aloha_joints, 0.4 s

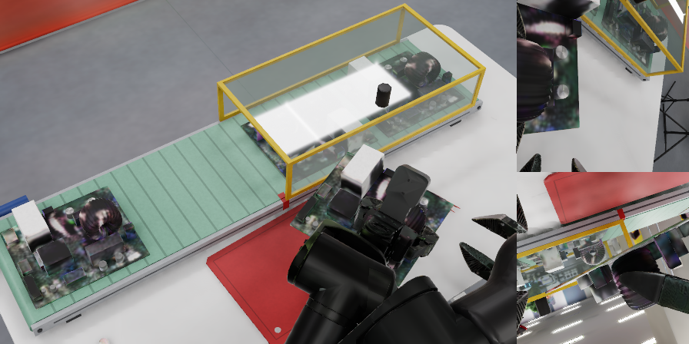R joints 40 -45 29 -118 49 12 -40, 295 -170 101, 95 31 -1, 12 -33 94, 54. L joints -14 34 -42 -142 25 64 -6, 349 -64 148, 42 -70 -58, -89 -45 -10, 70. Camera -175 512 1128, 57 -32 -76, -49 -87 0
[-0.239, 0.596, -0.725, -2.477, 0.430, 1.125, -0.111, 0.75, 0.690, -0.789, 0.498, -2.062, 0.853, 0.202, -0.706, 0.57]

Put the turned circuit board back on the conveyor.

[-0.214, 0.500, -0.530, -2.593, 0.497, 1.362, -0.046, 0.31, 0.701, -0.821, 0.437, -2.053, 0.553, -0.011, -0.724, 0.59]
